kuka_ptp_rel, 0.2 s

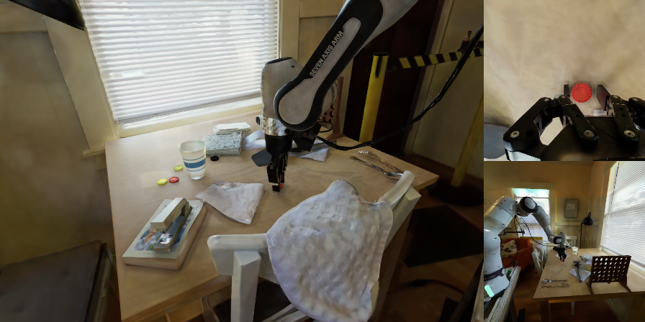R joints 35 36 -13 -114 14 148 -9, 559 217 14, -1 -1 -100, -37 93 0, 45. Camera 167 734 441, 64 -61 -47, -71 -70 -6

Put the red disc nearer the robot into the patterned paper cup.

PTP_REL {A1 -0.19, A2 -0.02, A3 0.23, A4 -0.13, A5 -0.37, A6 0.42, A7 0.39}
GRIP(5.3)
